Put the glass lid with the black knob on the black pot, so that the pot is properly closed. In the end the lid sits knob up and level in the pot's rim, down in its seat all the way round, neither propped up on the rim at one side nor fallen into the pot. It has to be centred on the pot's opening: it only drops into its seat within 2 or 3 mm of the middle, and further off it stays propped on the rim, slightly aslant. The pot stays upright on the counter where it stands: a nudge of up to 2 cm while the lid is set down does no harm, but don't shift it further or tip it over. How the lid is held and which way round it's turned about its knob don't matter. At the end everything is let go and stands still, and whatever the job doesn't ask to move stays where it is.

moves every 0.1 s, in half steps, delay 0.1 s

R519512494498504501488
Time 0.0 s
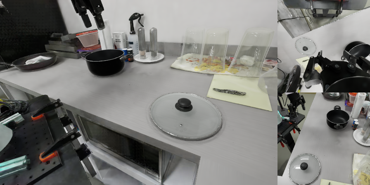C532 R464515369513598513435499576087e371409289

R540522486499506503488
R565536479497510503490
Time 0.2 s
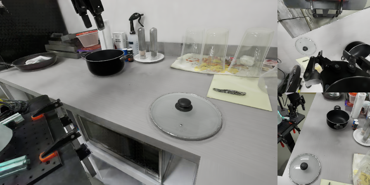C532 R464515369513598513435498576081e371408289

R587544474497512503500
R594544476495512504500
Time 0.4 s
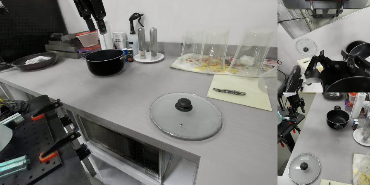C532 R467518367512599512438498578075e374408291

R599546478495510504500
R603546478495510504500
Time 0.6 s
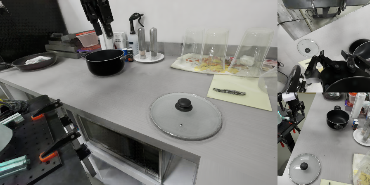C532 R473521365511599512441497581075e378406295

R606548475494510502500
R585538481494506502500
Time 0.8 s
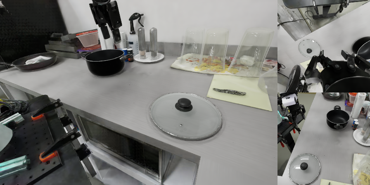C532 R479524363510599511444497583075e384405299

R585540481494506502500
R589540480494506502500
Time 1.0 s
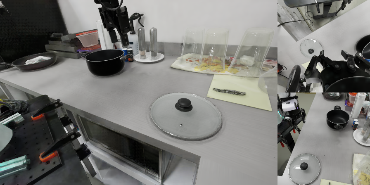C532 R484527361509599509447497585075e390405302

R598544476494508502500
R582536480496506501500
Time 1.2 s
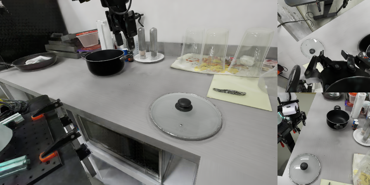C532 R489530360508599508449497586075e395405305

R584538479496506501500
R587540480496506501500
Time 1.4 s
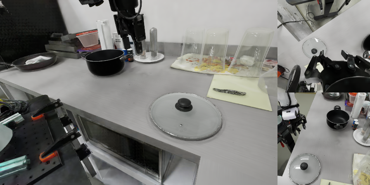C532 R494532358508599507451498587075e400405308

R596544477497508503500
R580536483499506503500
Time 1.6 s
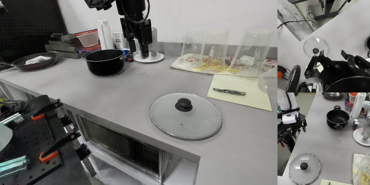C532 R498535356507600506453498588075e405406311

R584540484499508503500
R586544483499508503500
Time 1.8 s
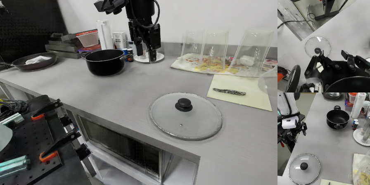C532 R503538355506600505456499590075e410407313

R593548480497510503500
R580540483499506503500
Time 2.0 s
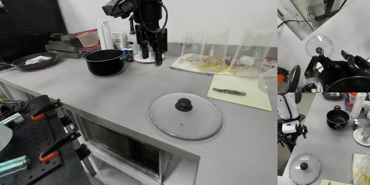C532 R508540353505600504458499591075e414409315

R580546483499506503500
R581550483499508503500
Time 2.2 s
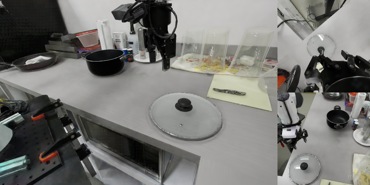C532 R513544352505600503461499592075e419411318

R587556480497510503500
R573546484499508503500
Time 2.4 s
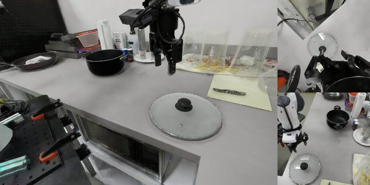C532 R517547350504600502463499593075e424413320

R570554487499508503500
R565558489499508503500
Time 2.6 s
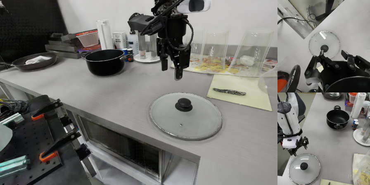C532 R522551349503600501466500594075e429416322

R562558488499506503500
R560554489499506503500
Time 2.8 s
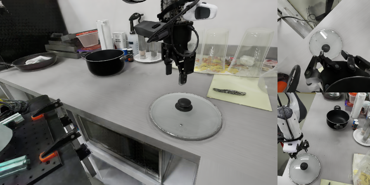C532 R525554348502600501468500595075e433419323

R548540492
R539534495501504502500
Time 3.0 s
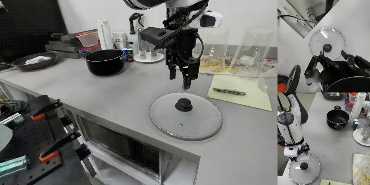C532 R528559347501600500469500595075e436422325

R532528498
R525526499501504502500
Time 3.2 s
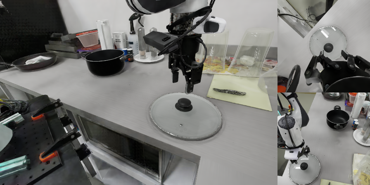C532 R530561346501600500470501595075e439424326

R523524499
R521522498
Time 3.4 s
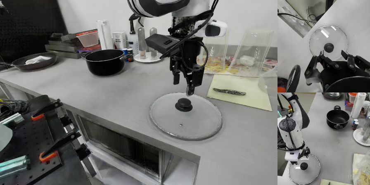C532 R531563346500600499471501596075e440425326

R521520498500504500500
R519520499
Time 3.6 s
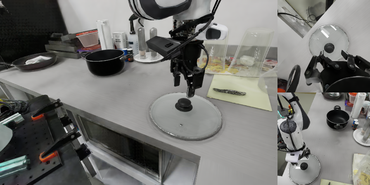C532 R531565346500600499471501596075e441426327

R519518499
R519514499
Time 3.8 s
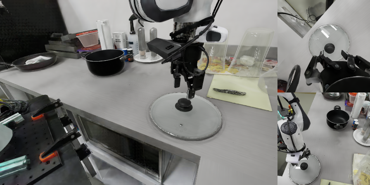C532 R531566346499600499471501596075e442427327

R519508499
R519504499
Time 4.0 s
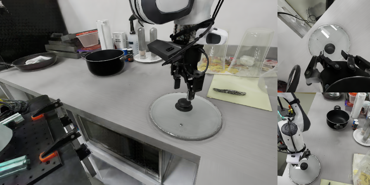C532 R531567346499600499471501596075e443428327

R517500500
R517500500
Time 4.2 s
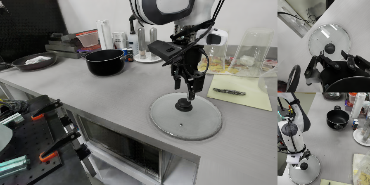C532 R532567346499600499472501596075e443428327

R513500501
R509502501
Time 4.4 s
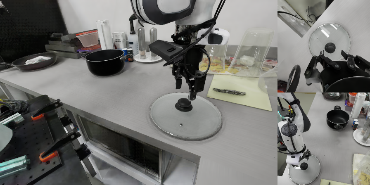C532 R533567346500600499472501596075e443428327

R504502500
hold
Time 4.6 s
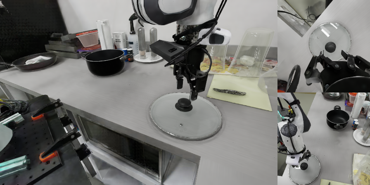C532 R534567346500600499473501596075e444429327

hold
hold
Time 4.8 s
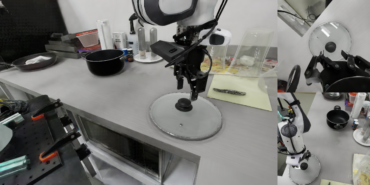C532 R534568346500600499473501596075e444429327

hold
R498512501
R498522501
R498524501
R498526501
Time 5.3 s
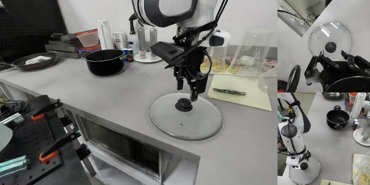C532 R534569346500600499473501596075e445430328

R499524503
R499522503
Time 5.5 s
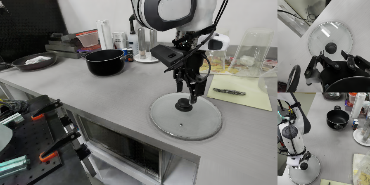C532 R534571346500600499473501596075e445431328

R501520502
R501520502
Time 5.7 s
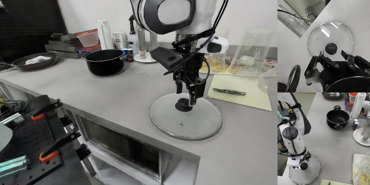C532 R533572346500600499473501596075e446431328

R501520502
R501518502
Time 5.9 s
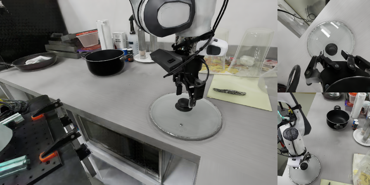C532 R533574346500600499473501596075e447432329

R501512502
R501506502
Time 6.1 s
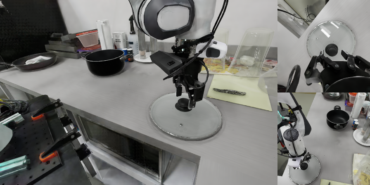C532 R533575346500600499473501596075e447433329

hold
hold
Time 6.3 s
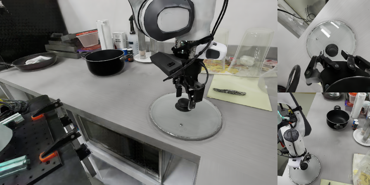C532 R533576346500600499473501596075e448433329

hold
hold
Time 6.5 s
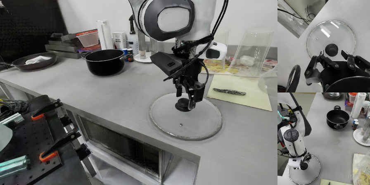C532 R533576346500600499473501596075e448433329

hold
hold
R500500500500500500460
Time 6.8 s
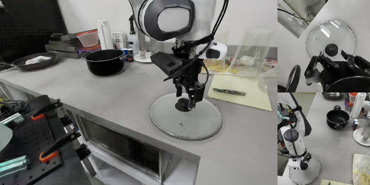C532 R533576346500600499473501596075e448433329

R500500500500500500460
R500500500500500500460
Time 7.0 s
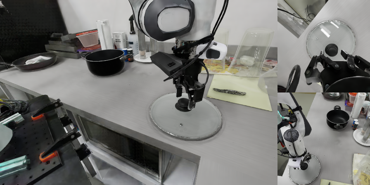C532 R533576346500600499473501596068e448433329

R500500500500500500460
R500500500500500500460
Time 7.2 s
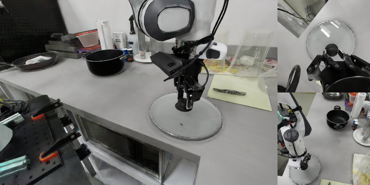C532 R534576346500600499473501596049e448433329

R500500500500500500460
R500500500500500500460
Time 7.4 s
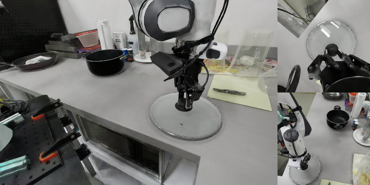C532 R534576346500600499473501596046e448433329

R500500500500500500460
hold
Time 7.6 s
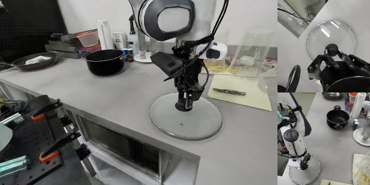C532 R534576346500600499473501596046e448433329

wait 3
R500482500500498500490
R500462500500494500490
R497426503500488500490
R494392507500484500490
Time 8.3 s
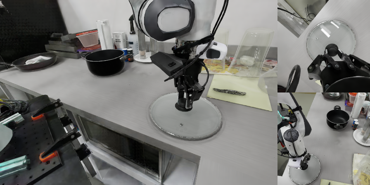C532 R534575346500600500472501596046e447433329

R480354521501480502490
R465332536498476501490
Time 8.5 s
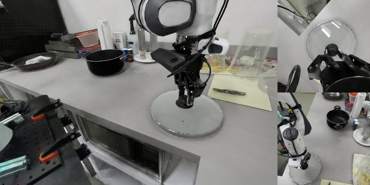C532 R534571347500600500468500595046e446431328

R462364528498482501490
R439378546498480501490
